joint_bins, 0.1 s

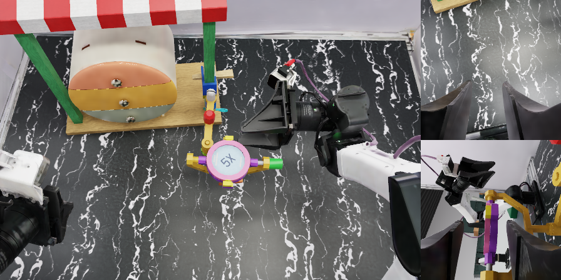R joints 13 107 54 63 -77 98, 320 -50 234, -2 100 3, 6 3 -100, 52. L joints -1 31 55 -59 10 6, 172 277 238, 81 -17 -56, -21 -98 1, 36. Camera -7 10 853, 44 1 -90, 3 -100 0

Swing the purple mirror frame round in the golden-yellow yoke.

129 127 127 127 129 127 149 128 128 128 128 128 128 101
